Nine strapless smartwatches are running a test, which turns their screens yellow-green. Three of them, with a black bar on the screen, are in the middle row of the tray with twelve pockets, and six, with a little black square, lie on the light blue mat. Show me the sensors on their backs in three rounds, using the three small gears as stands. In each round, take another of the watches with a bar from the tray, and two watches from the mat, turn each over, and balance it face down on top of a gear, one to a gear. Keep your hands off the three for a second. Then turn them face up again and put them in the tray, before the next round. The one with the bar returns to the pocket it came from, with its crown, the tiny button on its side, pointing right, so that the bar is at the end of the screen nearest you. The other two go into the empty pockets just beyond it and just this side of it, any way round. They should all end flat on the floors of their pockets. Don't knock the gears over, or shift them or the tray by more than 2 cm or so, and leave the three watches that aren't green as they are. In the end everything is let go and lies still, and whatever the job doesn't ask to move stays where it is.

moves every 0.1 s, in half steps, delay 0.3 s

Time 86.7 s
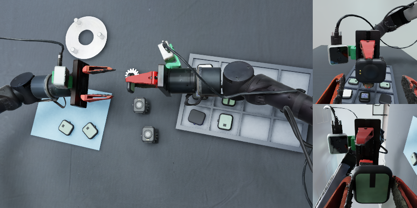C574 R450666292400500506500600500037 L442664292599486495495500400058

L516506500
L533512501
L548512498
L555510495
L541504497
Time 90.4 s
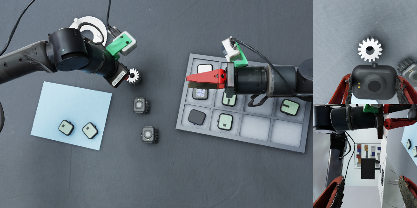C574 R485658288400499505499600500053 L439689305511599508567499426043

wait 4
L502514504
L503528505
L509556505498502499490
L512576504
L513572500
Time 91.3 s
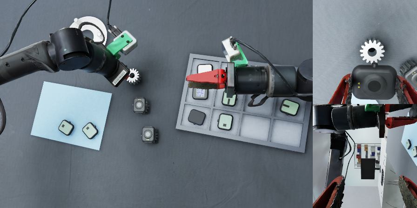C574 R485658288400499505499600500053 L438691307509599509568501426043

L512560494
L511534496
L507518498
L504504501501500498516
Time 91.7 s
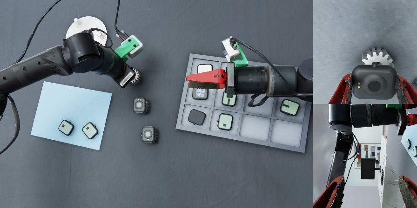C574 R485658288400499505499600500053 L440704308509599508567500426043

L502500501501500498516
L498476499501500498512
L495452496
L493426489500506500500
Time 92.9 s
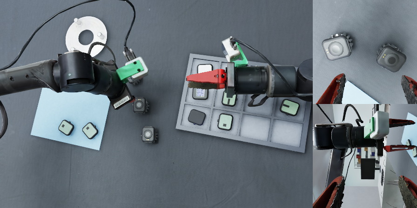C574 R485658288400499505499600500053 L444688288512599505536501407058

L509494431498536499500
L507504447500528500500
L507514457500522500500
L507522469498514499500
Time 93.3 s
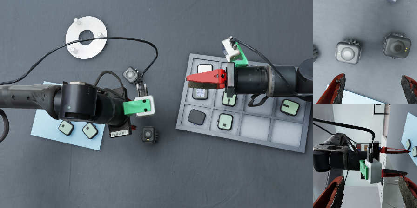C574 R485658288400499505499600500053 L447686272514599501507500400058

L507522475498508499500
L504516485
L503510490
L501504496
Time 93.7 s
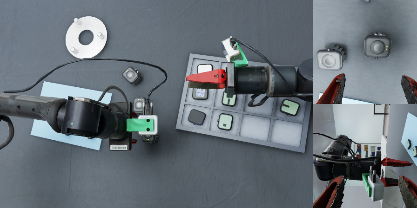C574 R485658288400499505499600500053 L448689267514599500497500400058

L501502496
hold
hold
L505514497
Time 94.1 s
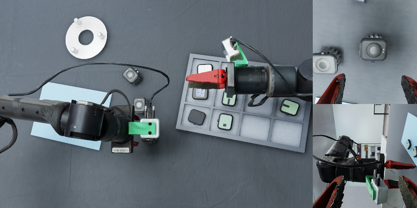C574 R485658288400499505499600500053 L448690266514599500496500400058

L511526496500504500500
L518552494
L519570495
L516566490
L510554488
L506532492
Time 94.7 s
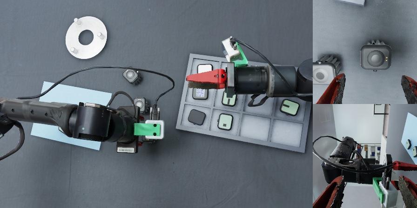C574 R485658288400499505499600500053 L451698266514599501494502400058

L503518497
L503508500498500499471
L502504501498500499471
L502502501498498499483
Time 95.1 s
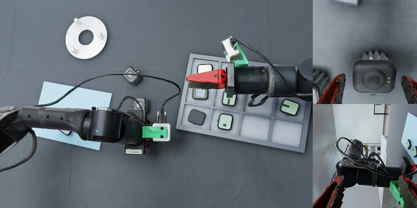C574 R485658288400499505499600500053 L452705265513599499494500400058

L502500501500498500487
L499492502500500500487
L497482500500500500487
L495466503498500496490
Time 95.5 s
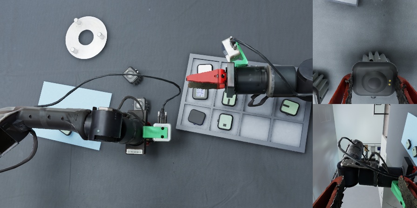C574 R485658288400499505499600500053 L452706265513599499494500400043

L494450508496502492490
L492446527490510474490
L493448538484516456490
L480450553475512444490
L476452562469508439490
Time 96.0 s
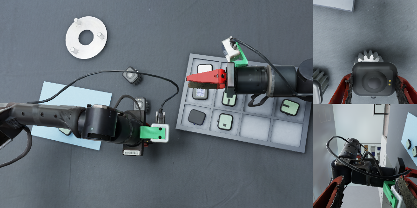C574 R485658288400499505499600500053 L454698263523597492487495401043

R492502501 L475452570469496437490
R484502500 L480452566469490437490
R453506501 L482454560474482436490
R425508501 L486458556479476437490
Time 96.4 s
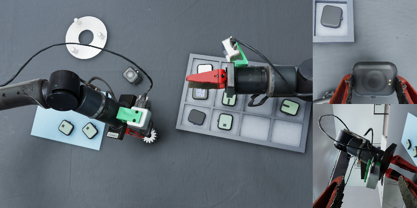C574 R485658288400499505499600500053 L454687271560574469469485406043

R400508494 L486460550487470436490
R395508493 L487462551493464435490
R408512493 L485470542496466441490
R419514492 L486476537500468446490
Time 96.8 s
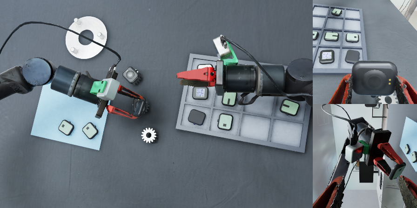C574 R476660290400500508500600501053 L454675282590531471473489404043

R445514492 L489484527501478460490
R462514493 L492492519501484473490
R479510494 L497494510501492486490
R487508497 L502496501499498492490
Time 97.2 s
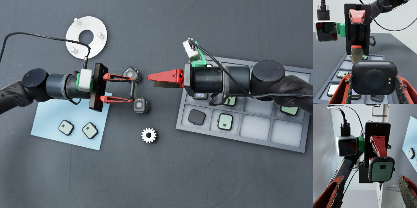C574 R462662290400500506500600501053 L452668290599494491491498400043

R494504498 L502496501
R494504498
R494504498
R494504498
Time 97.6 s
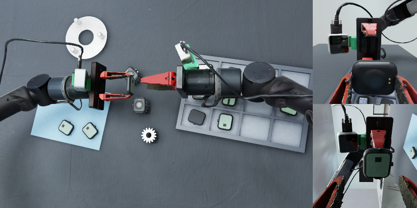C574 R460663289400499505499600501053 L452667291599487495495500400043

R494502498
hold
hold
hold
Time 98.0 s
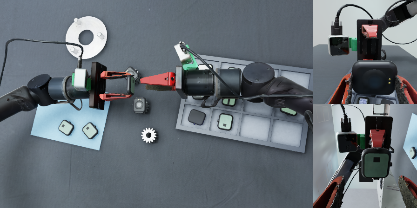C574 R460664289400499505499600501053 L452667291599486495495500400043

R484504500498500499500
R469508501
R453508498498500499500
R447506499
R461502497
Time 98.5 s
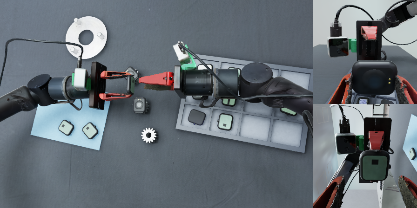C574 R457664290400500506500600500053 L452667291599486495495500400043

R478500495
R493500497501500498471
R497500497501500498470
R498498496501498498483
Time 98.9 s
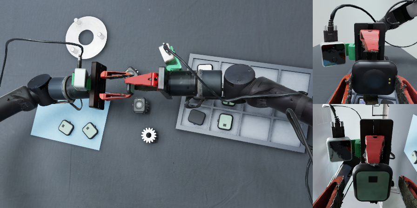C574 R450665290400500506500600499053 L452667291599486495495500400043

R498498496500498500488
R500498497502498501488 L500500500500500500516
R500498497503498500488 L500500500500500500516
R508498496 L490500500500500500512
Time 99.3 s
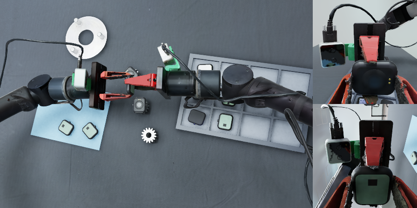C574 R450665290400501507501600499037 L452667291599486495495500400043

R520498498 L479500501
R538500494498500496490 L470504502499502507500
R556506494496500489490 L461508504496504515500
R577518484491496470490 L470512502492512535500
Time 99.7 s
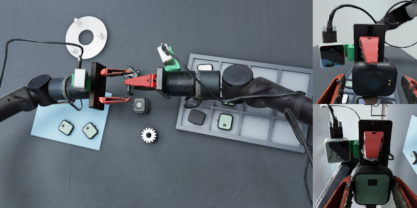C574 R450665290400501506501600500037 L451667291599485494494500400058

R590522480489494453490 L483516499492522552500
R607522478493494441490 L492514501500528564500
R615526474494494434490 L496514502502530571500
R618526471495496432490 L504512501509528572500
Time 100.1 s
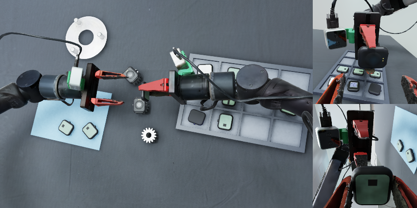C574 R462670285402521501521597491037 L446672289598508484485488402058

R616526470497496431490 L509510502516528569500
R615526469499498430490 L511510499522522569500
R611526471501500432490 L512512497527516568500
R609526469503504433490 L512512492533508567500
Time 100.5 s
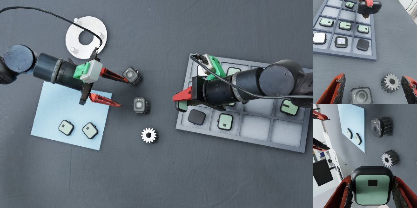C574 R483678279424564494564575486037 L444678288577556467476478406058

R607528468505506433490 L512514492535502569500
R599524469506506438490 L513514490532496562500
R589522472505508445490 L519514489530492555500
R569526478504508457490 L517520488522494543500
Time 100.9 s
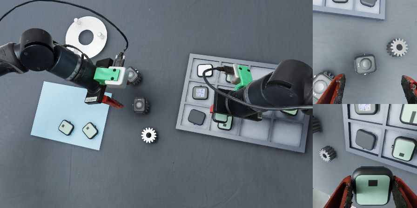C574 R505685272464593496592535484037 L442683288536591480484485402058

R552532480502506468490 L517526488515496532500
R529534483499504482490 L512530489508496519500
R514528488499502492490 L510532490504498508500
R507518495 L504522495
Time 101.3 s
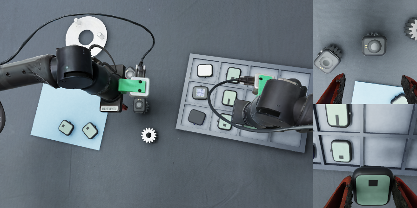C574 R520690268495600501598505478037 L443686288504600498494498400058

R503510497 L500514497
R503504500 L500506500
L499504502
hold
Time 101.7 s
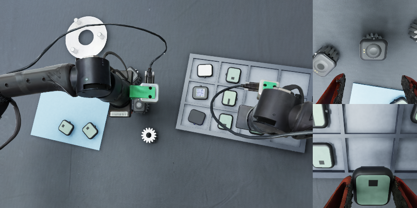C574 R522694267499600500597501478037 L445690286501600500495500400058

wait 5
R500514503 L503514497
R500530503 L505528497
R499554502500498500490 L509554492
R496568502 L513570490
R496564499 L510566488
